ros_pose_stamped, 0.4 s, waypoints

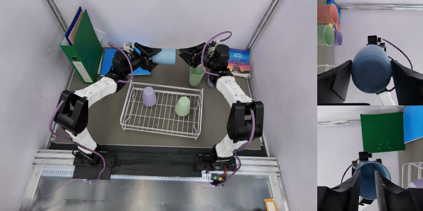R 448 -118 317, 69 72 -10, -8 -5 -100, 24. L 431 -2 309, 70 -71 -4, 4 -2 100, 67. Camera -191 -28 970, 47 2 -88, 3 -100 0
right_pose: {position: {x: 0.4482, y: -0.1176, z: 0.3170}, orientation: {x: -0.684, y: 0.284, z: -0.243, w: 0.627}}
right_gripper: {position: 0.0244}
left_pose: {position: {x: 0.4313, y: -0.0023, z: 0.3087}, orientation: {x: 0.664, y: 0.278, z: 0.259, w: 0.643}}
left_gripper: {position: 0.0673}

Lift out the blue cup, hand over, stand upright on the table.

right_pose: {position: {x: 0.4399, y: -0.1192, z: 0.3480}, orientation: {x: -0.668, y: 0.269, z: -0.266, w: 0.641}}
right_gripper: {position: 0.0255}
left_pose: {position: {x: 0.4328, y: -0.0012, z: 0.3133}, orientation: {x: 0.662, y: 0.275, z: 0.264, w: 0.645}}
left_gripper: {position: 0.0270}
